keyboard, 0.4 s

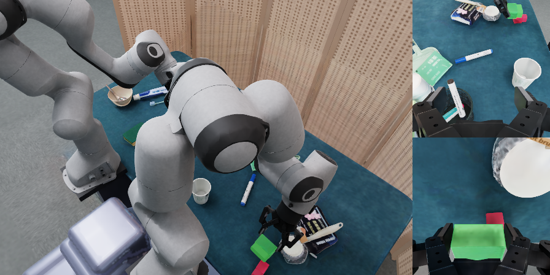R 203 933 345, -37 85 -37, 69 -2 -72, 57. L -36 770 728, 53 67 -53, -71 0 -71, 78. Camera 1010, 0 77 63, 100 0 0

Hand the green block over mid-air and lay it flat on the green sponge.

R> a22 r15 w39 e11 x12
